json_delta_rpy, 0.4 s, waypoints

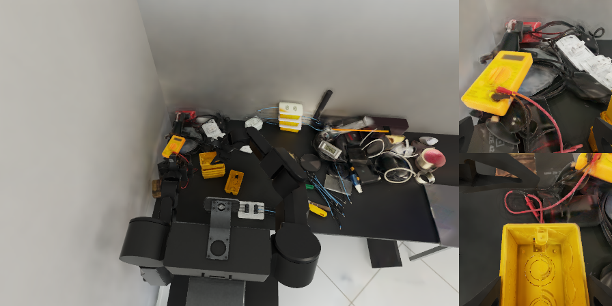R 481 88 141, -18 68 -71, 97 24 -2, 66. L 443 233 143, 94 1 -35, 1 -100 0, 99. Camera -173 -35 1221, 53 3 -85, 7 -100 1

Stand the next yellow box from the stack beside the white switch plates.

{"right": {"position": {"x": 3.2, "y": 0.1, "z": 16.1}, "rotation": {"roll": 0.0, "pitch": -1.2, "yaw": 0.1}, "grip": 0.52}}
